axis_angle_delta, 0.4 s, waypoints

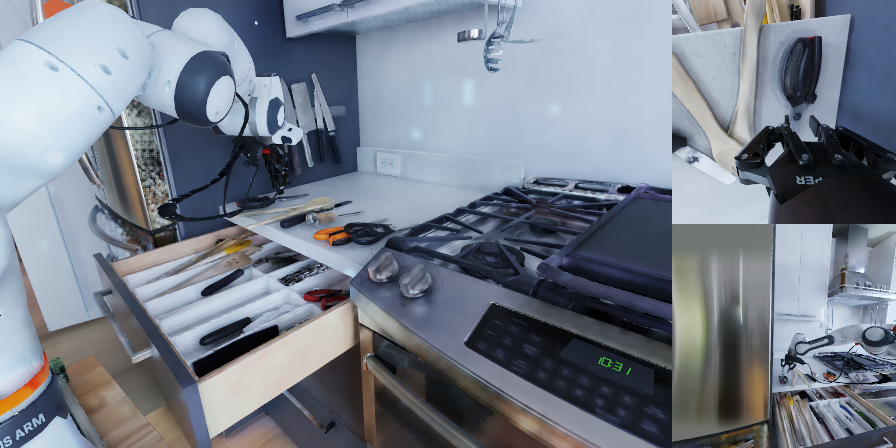R 711 432 49, 19 27 -94, 26 91 31, 41. Camera 50 -499 318, 66 67 -34, 70 -71 -6

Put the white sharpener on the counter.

position: -13.2 -12.5 4.4; rotation: -0.85 0.13 0.51 11.7; gripper: 4.0
